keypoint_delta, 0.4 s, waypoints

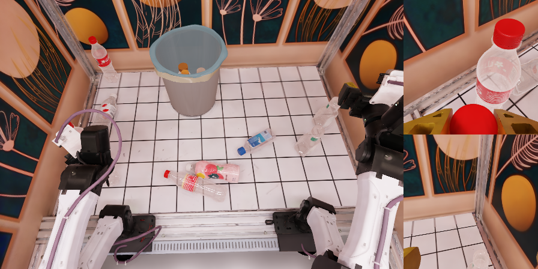R 430 474 397, 26 18 95, 97 -7 -25, 82. L -398 623 301, -73 47 49, 57 1 82, 28. Camera 855, -2 87 49, 100 2 0

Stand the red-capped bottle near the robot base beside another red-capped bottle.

R500500500 L495497500469467483488470496
